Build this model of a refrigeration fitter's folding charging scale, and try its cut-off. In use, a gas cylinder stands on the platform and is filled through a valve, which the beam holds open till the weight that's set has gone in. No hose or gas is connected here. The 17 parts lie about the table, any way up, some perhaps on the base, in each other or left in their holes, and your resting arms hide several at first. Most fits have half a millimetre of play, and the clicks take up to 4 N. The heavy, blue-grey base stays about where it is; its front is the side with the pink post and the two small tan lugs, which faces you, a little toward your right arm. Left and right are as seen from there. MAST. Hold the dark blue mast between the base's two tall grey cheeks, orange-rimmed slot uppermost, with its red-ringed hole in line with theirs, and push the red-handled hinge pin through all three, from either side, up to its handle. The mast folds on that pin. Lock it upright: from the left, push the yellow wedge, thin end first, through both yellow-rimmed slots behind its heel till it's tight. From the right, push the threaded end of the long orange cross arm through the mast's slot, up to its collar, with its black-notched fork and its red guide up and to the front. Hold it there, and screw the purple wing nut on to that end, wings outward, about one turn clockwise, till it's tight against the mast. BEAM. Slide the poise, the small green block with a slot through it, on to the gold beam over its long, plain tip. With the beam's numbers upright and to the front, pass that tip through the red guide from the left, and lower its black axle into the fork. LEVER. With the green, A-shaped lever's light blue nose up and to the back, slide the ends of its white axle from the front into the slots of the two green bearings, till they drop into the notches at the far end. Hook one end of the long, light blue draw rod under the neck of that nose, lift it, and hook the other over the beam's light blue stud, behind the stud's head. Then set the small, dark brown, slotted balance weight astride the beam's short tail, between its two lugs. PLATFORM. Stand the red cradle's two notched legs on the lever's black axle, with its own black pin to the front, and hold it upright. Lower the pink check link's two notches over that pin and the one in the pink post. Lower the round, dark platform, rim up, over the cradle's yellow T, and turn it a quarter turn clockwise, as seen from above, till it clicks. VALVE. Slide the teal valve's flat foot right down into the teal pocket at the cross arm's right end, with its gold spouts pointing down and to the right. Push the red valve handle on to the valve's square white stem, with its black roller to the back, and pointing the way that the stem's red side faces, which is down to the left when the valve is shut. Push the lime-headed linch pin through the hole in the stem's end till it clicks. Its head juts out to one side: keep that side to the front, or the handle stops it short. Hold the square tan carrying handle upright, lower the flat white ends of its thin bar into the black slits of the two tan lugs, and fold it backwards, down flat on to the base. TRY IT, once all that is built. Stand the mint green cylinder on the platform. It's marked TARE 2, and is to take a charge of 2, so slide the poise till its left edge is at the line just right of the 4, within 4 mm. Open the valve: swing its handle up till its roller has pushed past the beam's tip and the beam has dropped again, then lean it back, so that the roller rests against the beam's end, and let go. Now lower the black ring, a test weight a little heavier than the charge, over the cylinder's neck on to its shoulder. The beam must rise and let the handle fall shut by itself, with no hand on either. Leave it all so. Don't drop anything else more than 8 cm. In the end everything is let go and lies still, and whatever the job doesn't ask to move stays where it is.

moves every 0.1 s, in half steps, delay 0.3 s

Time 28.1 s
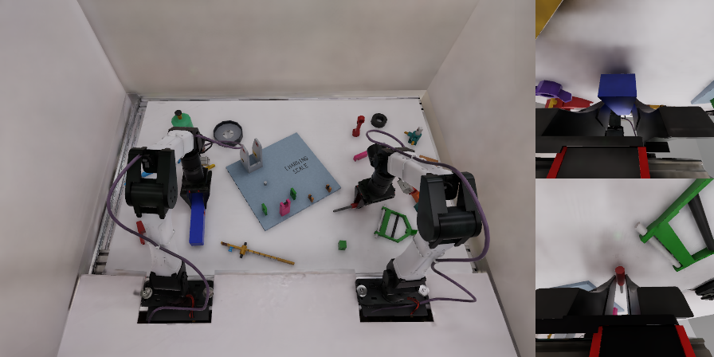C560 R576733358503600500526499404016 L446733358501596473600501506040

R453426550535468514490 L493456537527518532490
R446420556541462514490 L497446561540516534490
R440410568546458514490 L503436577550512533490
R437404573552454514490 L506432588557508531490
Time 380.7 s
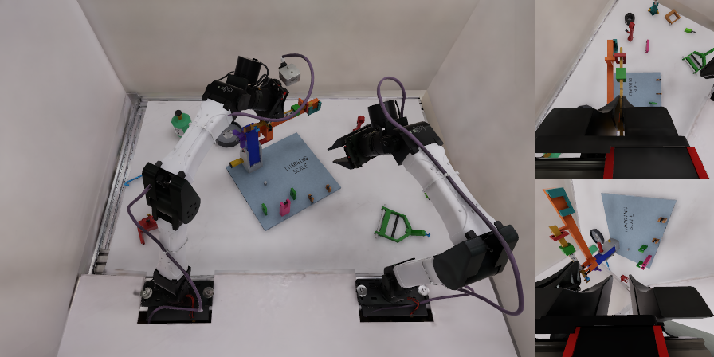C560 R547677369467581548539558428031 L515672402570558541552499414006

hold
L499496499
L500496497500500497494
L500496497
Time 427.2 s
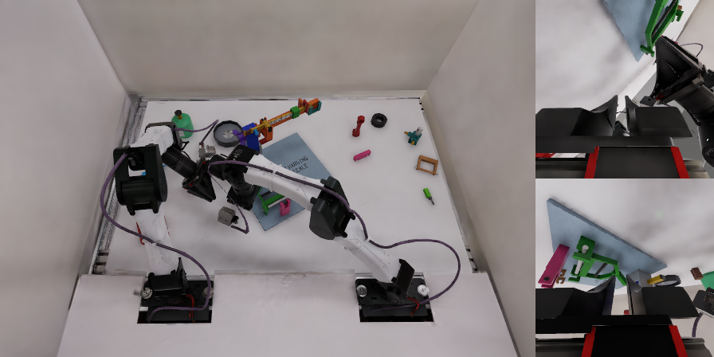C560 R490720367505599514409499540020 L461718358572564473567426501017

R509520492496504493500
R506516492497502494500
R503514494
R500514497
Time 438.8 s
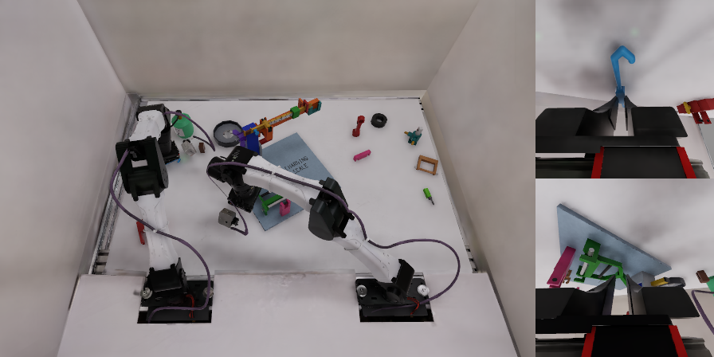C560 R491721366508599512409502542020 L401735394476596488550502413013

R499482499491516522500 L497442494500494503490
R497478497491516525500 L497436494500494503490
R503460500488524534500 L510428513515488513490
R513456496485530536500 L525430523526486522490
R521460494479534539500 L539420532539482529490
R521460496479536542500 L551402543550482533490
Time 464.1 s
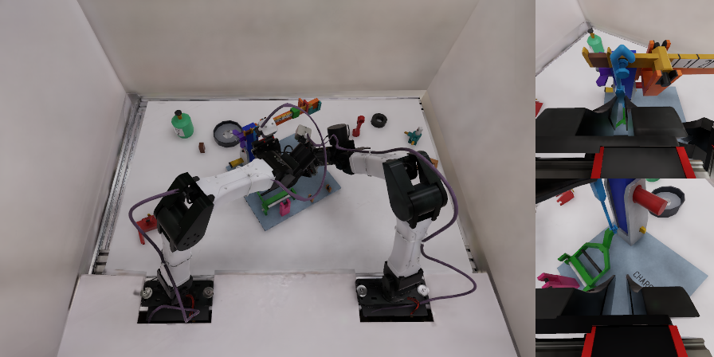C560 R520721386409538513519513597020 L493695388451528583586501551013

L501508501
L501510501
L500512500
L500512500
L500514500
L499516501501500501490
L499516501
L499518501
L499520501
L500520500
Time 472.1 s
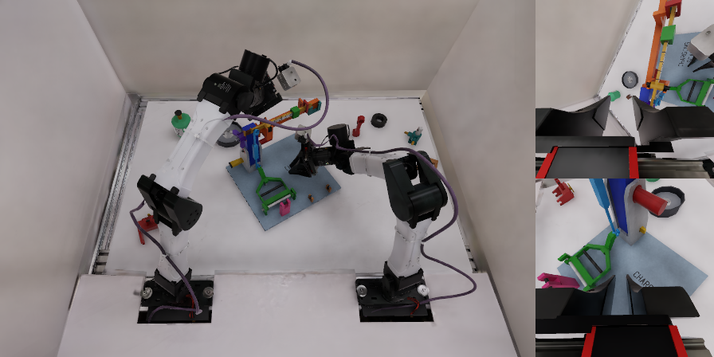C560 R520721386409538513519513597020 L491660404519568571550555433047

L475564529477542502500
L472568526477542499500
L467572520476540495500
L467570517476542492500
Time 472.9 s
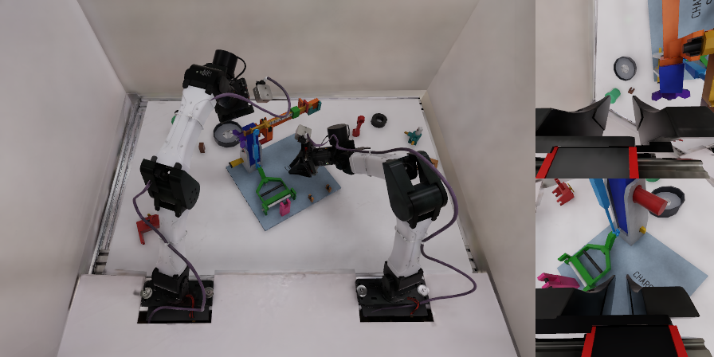C560 R520721386409538513519513597020 L472683412524587543524538411047

L472558505480536475500
L483552505484530477500
L476556504484530474500
L479552495484530468500
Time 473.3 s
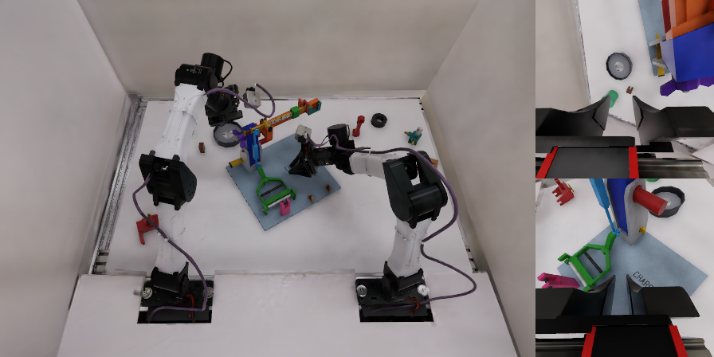C560 R520721386409538513519513597020 L467689413529590534517530406047

L473556495484532463500
L466568493483530458500
L459570495486526456500
L462562492490526452500
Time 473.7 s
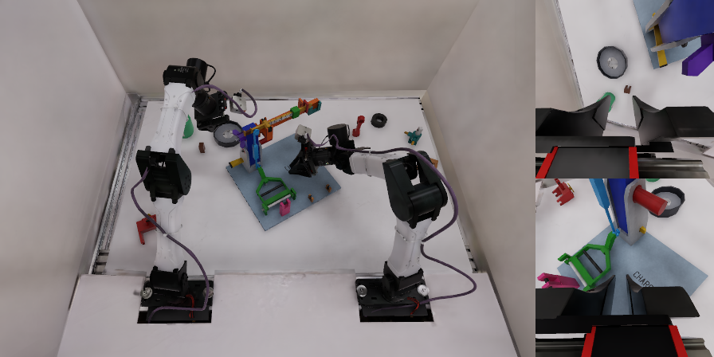C560 R520721386409538513519513597020 L459698413535591522510520403047

L489540491494522456500
L492544488496518455500
L490540490497514453500
L486538491499512452500
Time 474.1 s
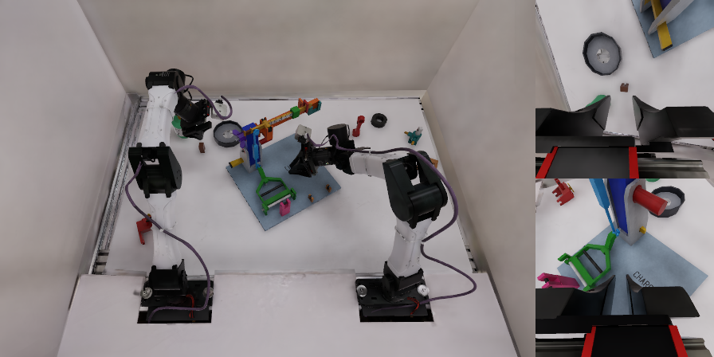C560 R520721386409538513519513597020 L446710413548587511504511401047

L490536493498510458500
L490532493498504463500
L500516494500502467500
L506506495501500469500
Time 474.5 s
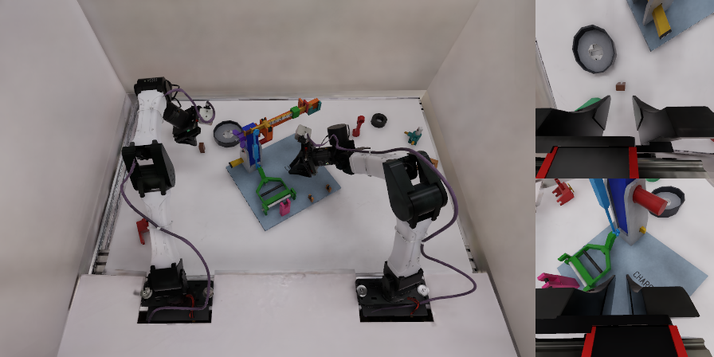C560 R520721386409538513519513597020 L442716412557582507501508400047

L507510493498500472500
L507512493497498473500
L504512493497496473500
L503508494498496474500
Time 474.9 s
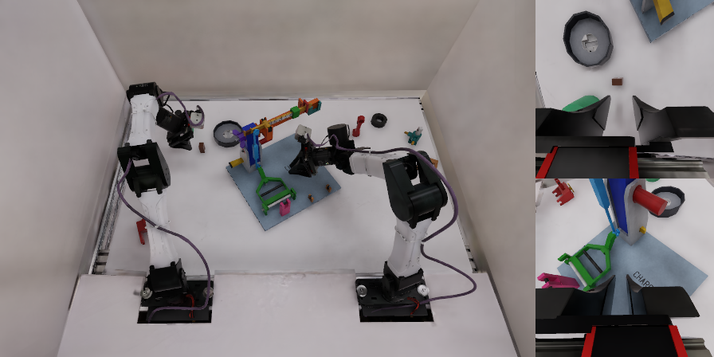C560 R520721386409538513519513597020 L438720412561579506501506400047

L504506496499496473500
L507508496498498474500
L511508495498498474500
L516502496499498476500
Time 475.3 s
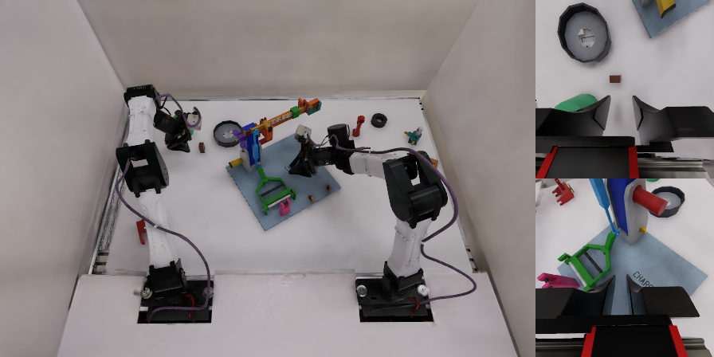C560 R520721386409538513519513597020 L435722411562578505503504400047

L518494499502498476500
L520490501502498476500
L518490499503498477500
L518490499503498477500
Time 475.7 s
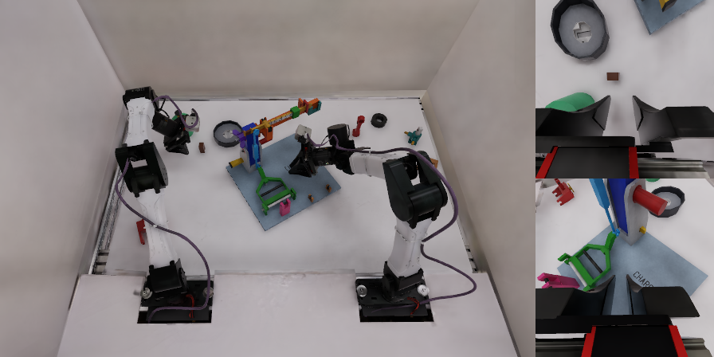C560 R520721386409538513519513597020 L434724411563578504504502400047

L518492499502498479500
L516488502503498483500
L515488505503500486500
L514490503502500490500
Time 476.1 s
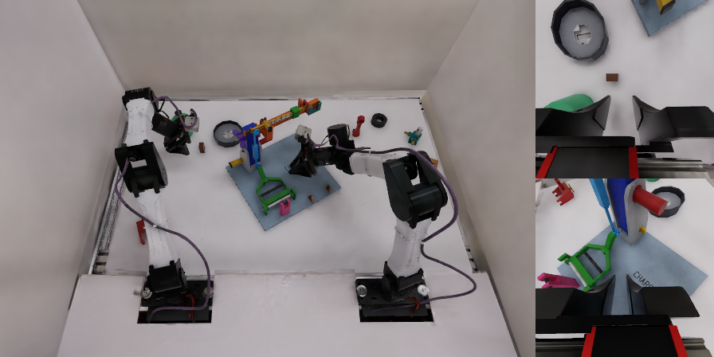C560 R520721386409538513519513597020 L434724410566575504504502400047

L510494502500500494500
L504498502
hold
hold
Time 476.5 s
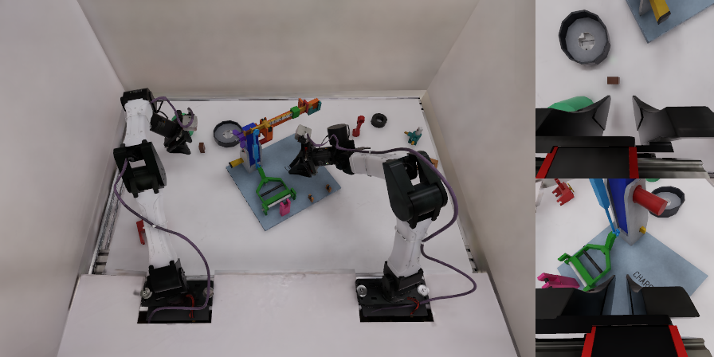C560 R520721386409538513519513597020 L436723410570571505504503400047

hold
hold
hold
hold
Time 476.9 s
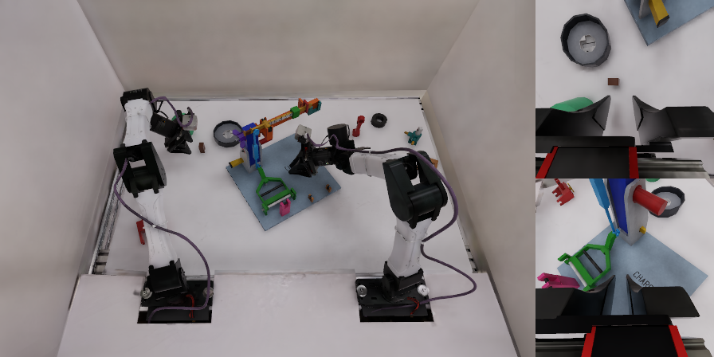C560 R520721386409538513519513597020 L436722410570571506505503400047

hold
hold
hold
hold
L508512514501496501500
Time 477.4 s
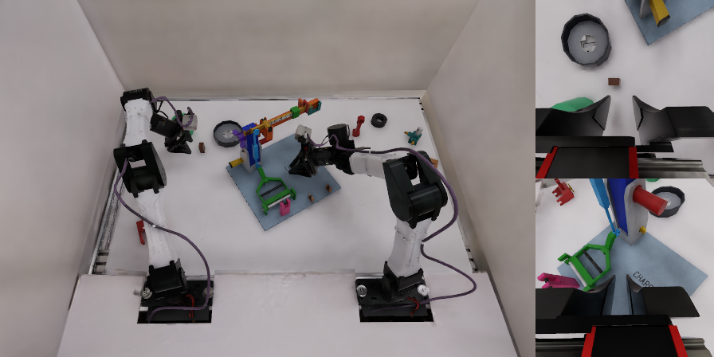C560 R520721386409538513519513597020 L436723411571571505505503400047

L518522527503494503500
L518522530503494503500
L520530527
L522534523
L521530522
L521526519
L515516516
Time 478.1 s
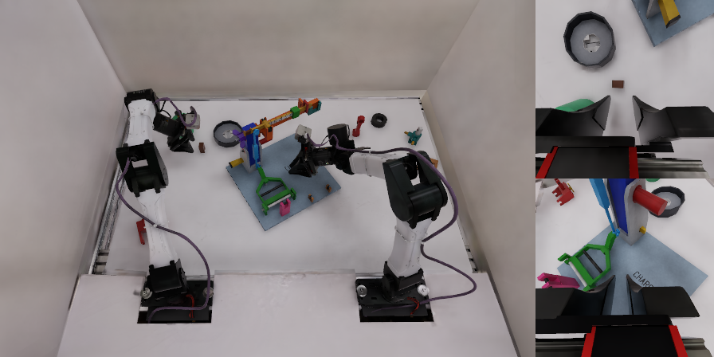C560 R520721386409538513519513597020 L438726413570571507507503400047

L515518510
L517514509
L514512506
L515508508
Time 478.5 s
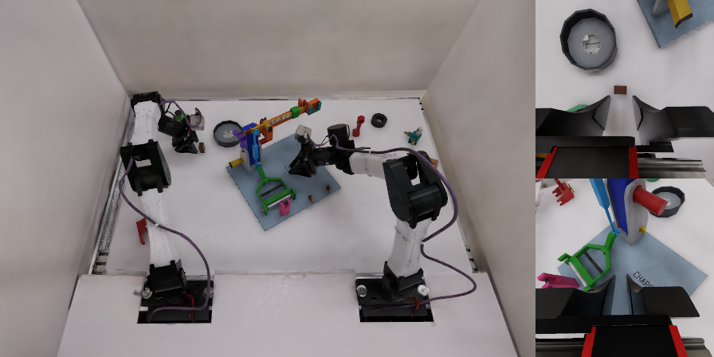C560 R520721386409538513519513597020 L440729415570571507507503400047

L515504510
L515504508503502500500
L515504505
L513500505
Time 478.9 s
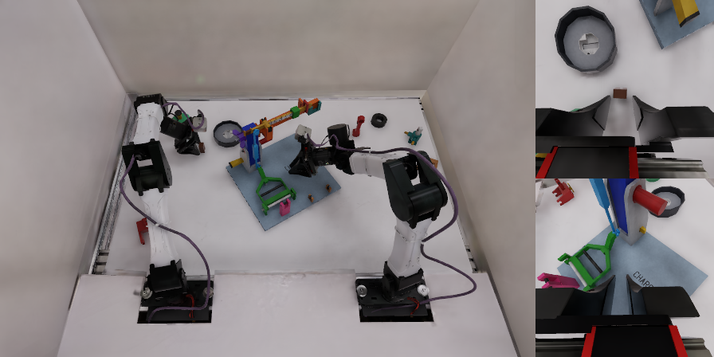C560 R520721386409538513519513597020 L442731415570571507507502400047

L510500505
L510500505
L507500504
L508500503
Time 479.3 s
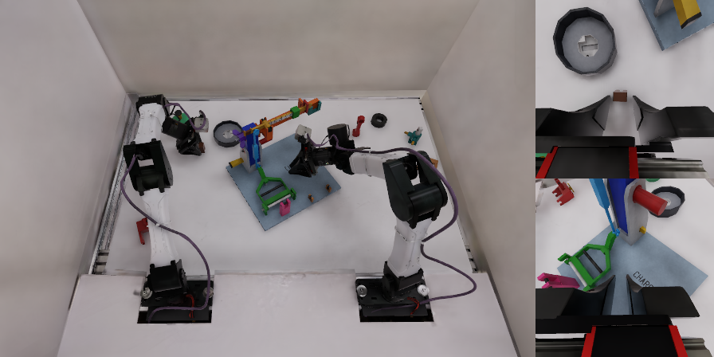C560 R520721386409538513519513597020 L443732415570571506507502400047

L506496503
L503494503
L500492503
L499492501
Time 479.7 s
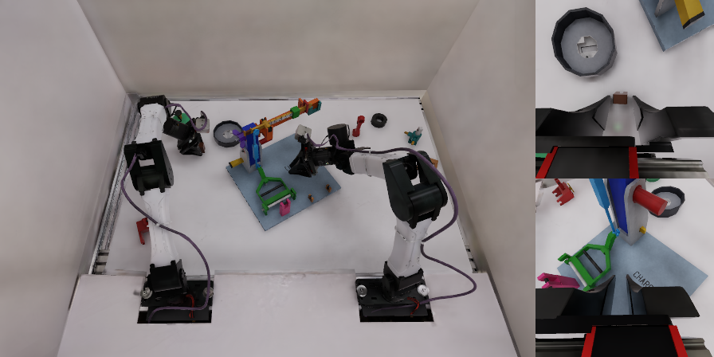C560 R520721386409538513519513597020 L444733415570571506506503400047

L500490500
L500490500
L500490500
L499490501
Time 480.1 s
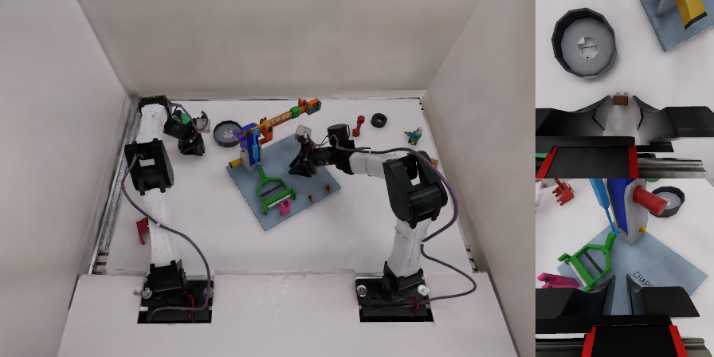C560 R520721386409538513519513597020 L444733416570571506506503400047

L499490501
L499490501
L499490501
L499492501
L500494500
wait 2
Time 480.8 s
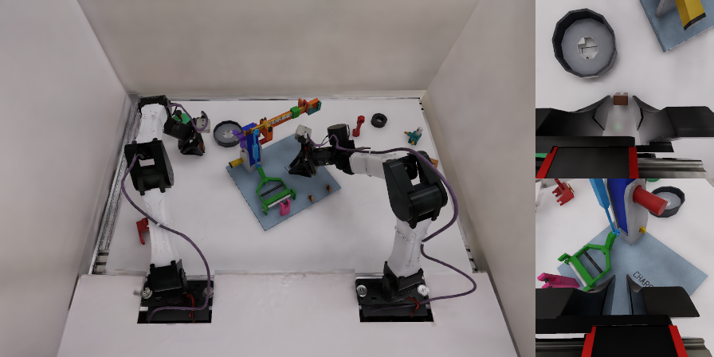C560 R520721386409538513519513597020 L444733416570571507506503400047

hold
hold
L499502499499500499460
L499502499499500499460
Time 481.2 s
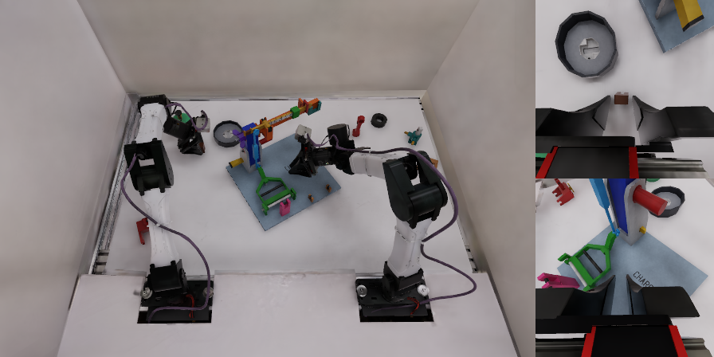C560 R520721386409538513519513597020 L444732416570571507506504400047

L499502499499500499465
L500502500500500500476
L501502499500500500476
L501502499500500500476
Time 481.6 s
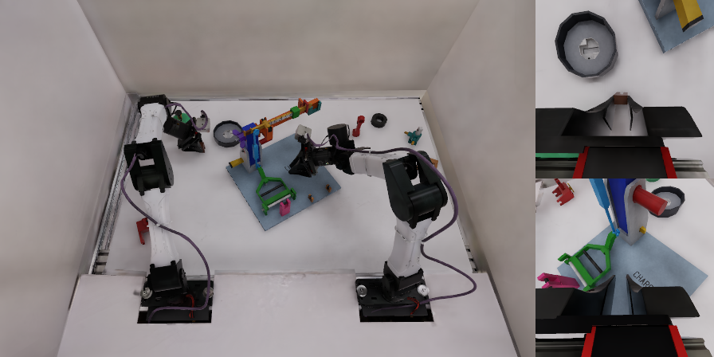C560 R520721386409538513519513597020 L444732416570571507507503400024

hold
hold
hold
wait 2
R496488507517502498500 L499478487496498501490
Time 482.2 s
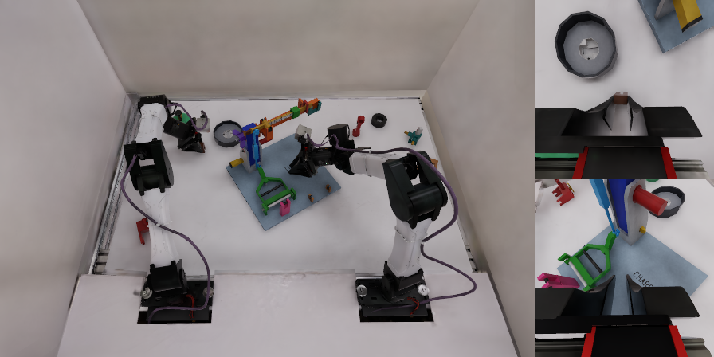C560 R520721386409538513519513597020 L444732415570571507507503400024

R491474514533504497500 L499454473491494503490
R487464515545504496500 L509426478491488511490
R481450515553502494500 L520402486492484518490
R477448516553502494500 L523402498495482521490
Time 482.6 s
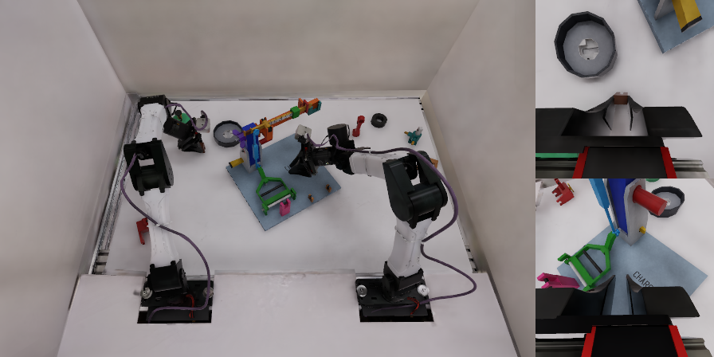C560 R520721386409539514520511597020 L444732415570571507507503400024

R480452516551502496500 L535406500497482520490
R483460514548502496500 L538414503498480518490
R484462512547502494500 L535414502501478518490
R487466512538502497500 L522426506504482516490
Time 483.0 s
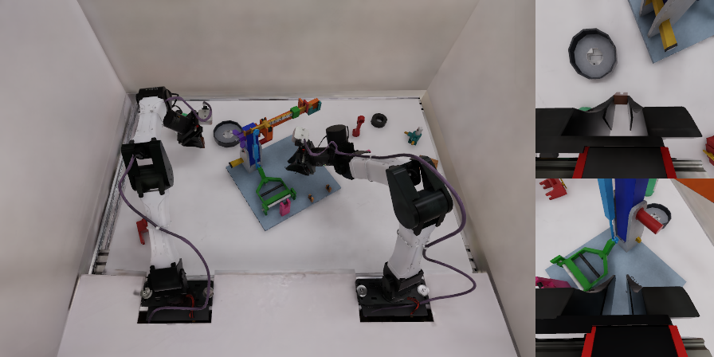C560 R518716387410537521520492598020 L447720413566575509513501401024

R487464512538502497500 L524420505505480514490
R486464511541502497500 L527416505508480514490
R483464508544502497500 L533410500508478514490
R484466507538502497500 L528420501508482512490
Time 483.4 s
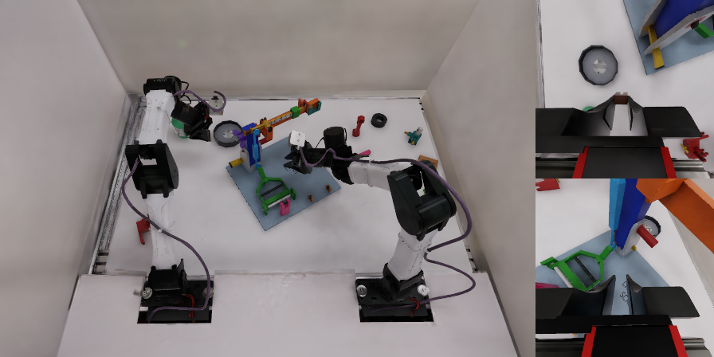C560 R515712388410535527519476595020 L454710413561578513520501402024

R484462509540504498500 L531414498511480509490
R486460511542504498500 L530414497511478509490
R484458509545504499500 L533410494511474509490
R487462507538504500500 L527426499513480507490
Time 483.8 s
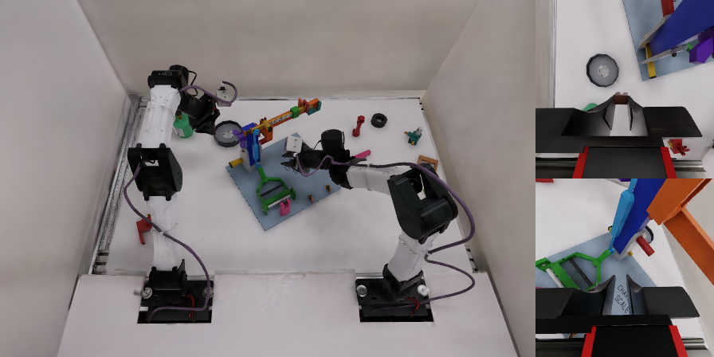C560 R513710388411532531518462591020 L460700412557580518526503404024

R487460507538504500500 L530422497513478505490
R488458508541504500500 L528418495514476503490
R486458505544504500500 L530410494517474503490
R489462505538504500500 L527420499517478503490
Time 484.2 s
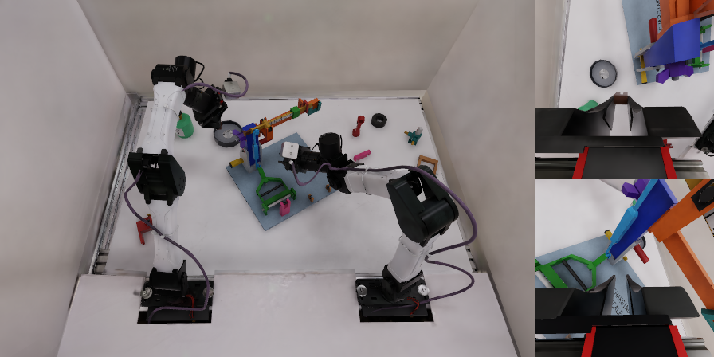C560 R511707388411528536517448584020 L466689408554581524535504406024

R489464505538504500500 L530414497518478502490
R487464507538504500500 L530414494518476499490
R486464505541504500500 L533414485514474498490
R487468504534504501500 L529426490514478498490
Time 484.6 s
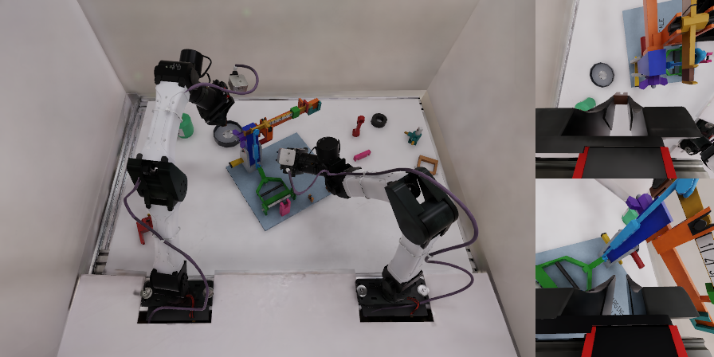C560 R509705388411525539516437576020 L471680405552580529541506409024

R487470504535504500500 L533428483514478498490
R487470504538504500500 L535436473510478496490
R486472502540504498500 L539438469509478497490
R480482497537502498500 L546444465507482496490
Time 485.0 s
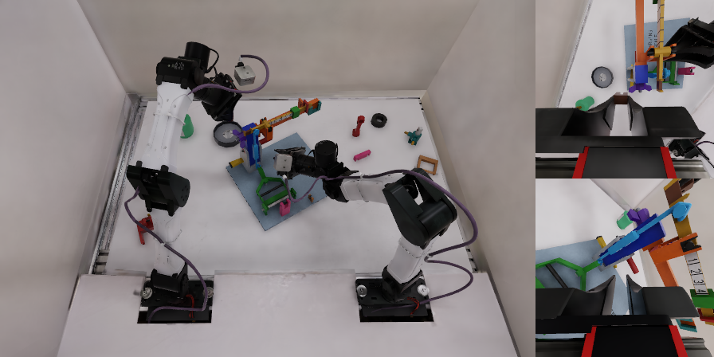C560 R507702388411519541515426566020 L478670400552578536549507413024

R480492494530502497500 L543456467507484496490
R485500495524502496500 L530468477506486497490
R492510500516504496500 L526474484506492497490
R497512506509504497500 L524476496510498496490
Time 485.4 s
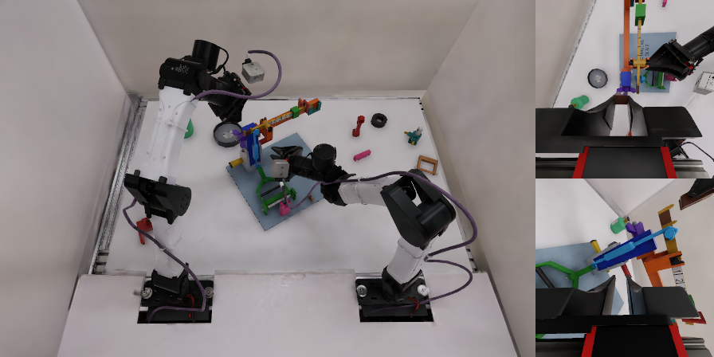C560 R504698387411514542513418555020 L484663393552576538553506416024

R500514506504504499500 L521484502509500497490
R498514504 L518490508509504497490
R498514504 L518492513511506498490
R500516503 L514496517511504498490
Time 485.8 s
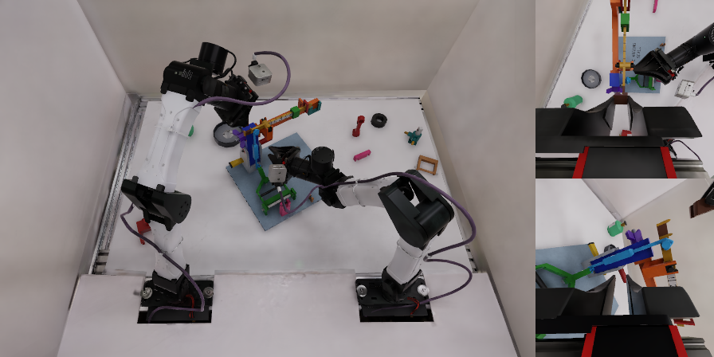C560 R503697386410512543512414549020 L489661387553576537554503416024

R500510500 L511500520511504498490
L512496524516502496490
R499496501 L512494527517502498490
L511494526517502498490
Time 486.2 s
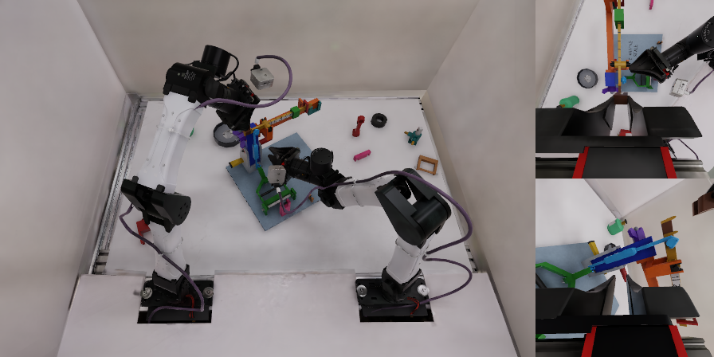C560 R503699387411512544512414549020 L489662385553578534553501415024

L510492529517502498490
L511494526516502499490
L511488526517502498490
L512484527517502498490
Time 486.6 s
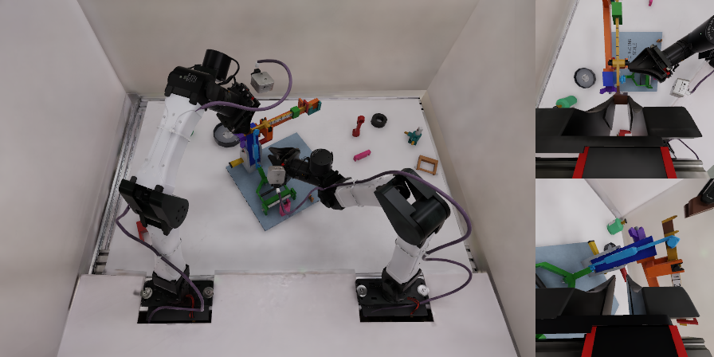C560 R503698387411511544513413548020 L489665385553578533553500415024

L511480526517502498490
L511478526517502498490
L511480526517502498490
L509480524517502498490
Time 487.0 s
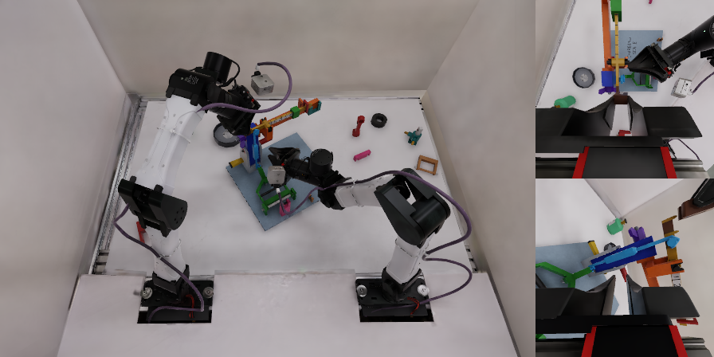C560 R503698387411511544513413548020 L489667385553578532553499415024

L506482521513502499490
L502486514510500499490
L500492508
L497502506
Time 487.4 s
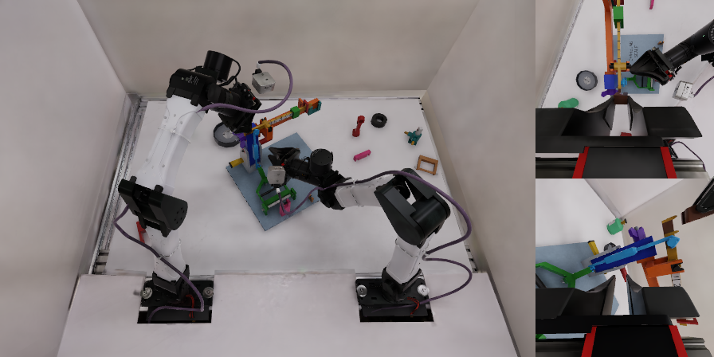C560 R503698387411511544513413548020 L491665387554576535552502415024

L496506501
L496508498
L497508497
L497508497
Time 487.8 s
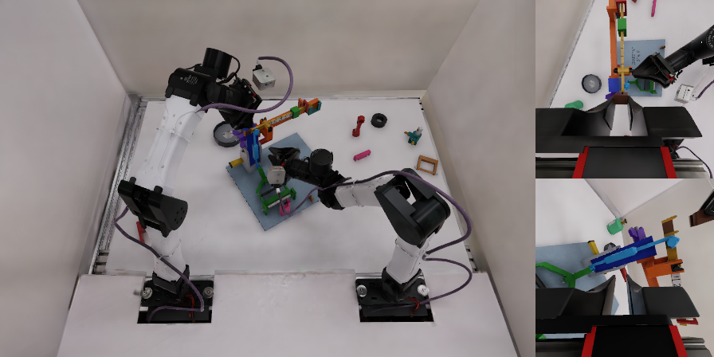C560 R503698387411511544513413548020 L491663388555574538552506415024

L497508497
L499506496
hold
hold
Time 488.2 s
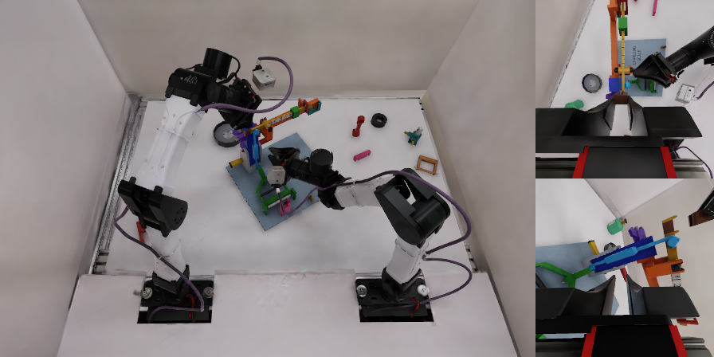C560 R503699387411512544513413548020 L491663388555574539552506415024

hold
hold
hold
hold
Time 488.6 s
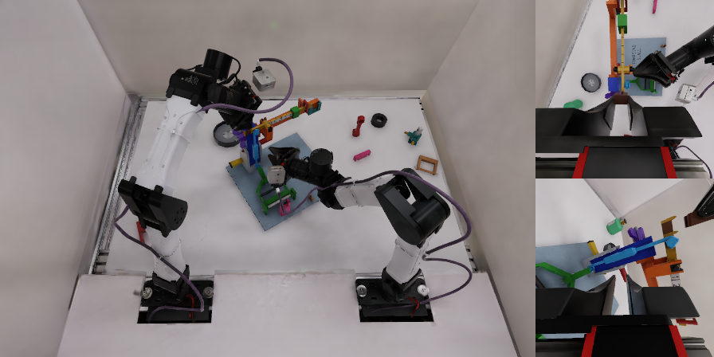C560 R503698387411511544513413548020 L491664388554575538552505415024

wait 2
L499506501496498498490
L500510503492498497490
L500512503492498497490
L500512503492498497490
L501514501492498497490
L501514501492498497490
L501514501492498497490
L501514501492498497490
L501514501492500497490
L503516500493500498490
L503516500493500498490
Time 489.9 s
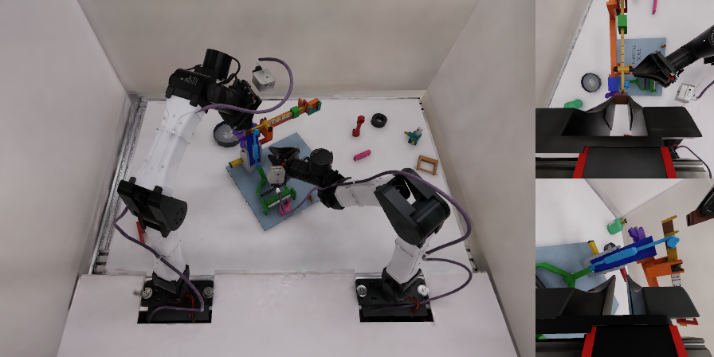C560 R503698387411512544513413548020 L491664388554575538552505415024

L500516503
L498512504
L498508504
L498506504
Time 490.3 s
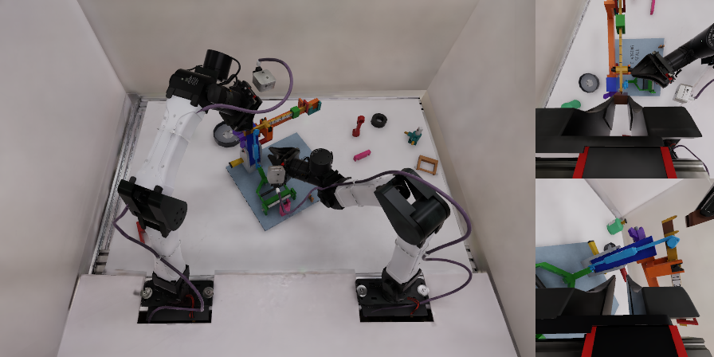C560 R503698387411512544513413548020 L491665387555575537552503415024

hold
hold
hold
hold
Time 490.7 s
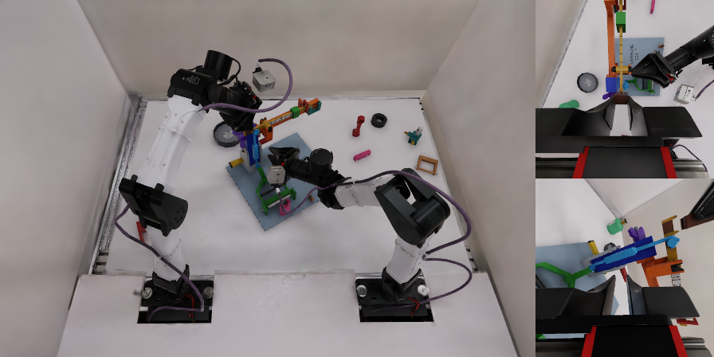C560 R503698387411512544513413548020 L491666388555575536553502415024

L500502500
hold
hold
L501496501
L501494501
L501494501
L501494501
L501494501
L501494501
L501496501
L500496503
L500496500
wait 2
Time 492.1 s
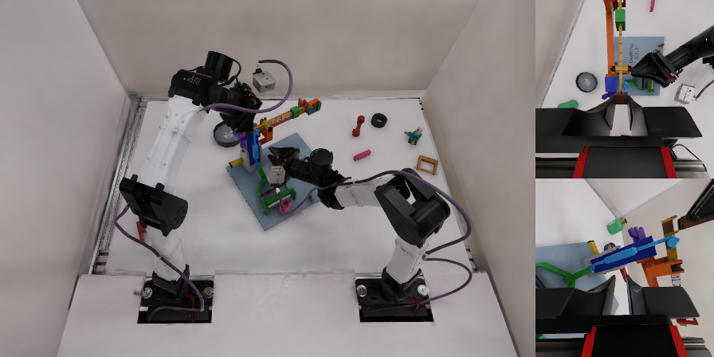C560 R503698387411512544513413548020 L491667388555576535553501415024

hold
hold
hold
hold
